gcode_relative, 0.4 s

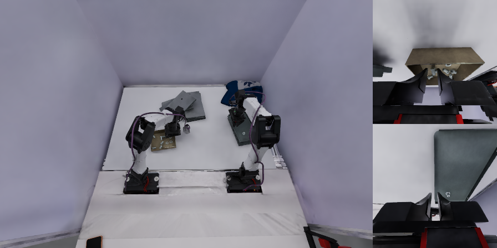R 334 -297 84, 6 2 -100, 19 -98 -1, 18. L 286 164 34, -2 7 -100, -99 -13 2, 29. Camera -167 40 969, 50 -1 -87, -1 -100 0

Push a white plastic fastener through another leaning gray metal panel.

T2 G91 G1 X0.0 Y-0.2 Z-5.9 A0.0 B0.0 C0.0 S29.5
